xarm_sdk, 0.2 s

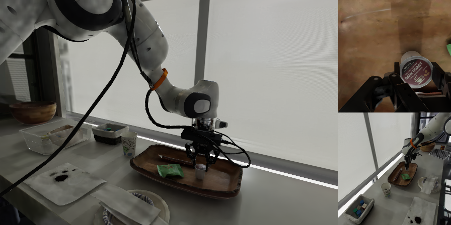R 624 -256 70, -1 0 -100, -11 99 0, 48. Camera 0 -457 445, 84 48 -23, 50 -86 4
arm.set_servo_cartesian([624.2, -256.0, 69.6, 179.9, -0.6, -173.8])
arm.set_gripper_position(464)

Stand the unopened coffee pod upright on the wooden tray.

arm.set_servo_cartesian([628.0, -257.4, 78.7, 180.3, -0.4, -173.8])
arm.set_gripper_position(80)
